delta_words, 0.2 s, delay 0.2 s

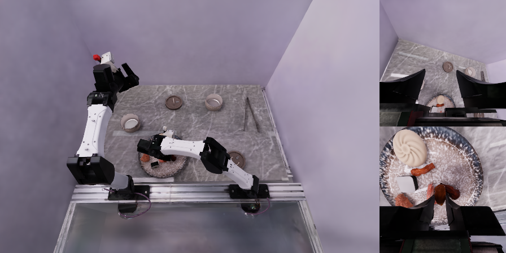R -112 912 365, 12 88 47, 97 -1 -23, 30. L -279 604 616, 4 35 93, 93 -36 9, 87. Camera 954, 2 86 52, 100 -2 0

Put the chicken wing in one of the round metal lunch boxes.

R right 13 up 64 near 4 tipaway 13 tipright 3 close 7 L right 10 down 21 near 22 tipnear 3 cw 4 tipleft 2 close 19
